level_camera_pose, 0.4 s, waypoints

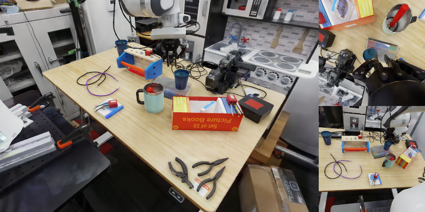R 55 363 764, 9 100 -1, -97 9 21, 31. Camera 533, -1 63 78, 100 1 0
R514591441509600499403509521031

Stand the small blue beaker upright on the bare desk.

R517591445510600497405510528030
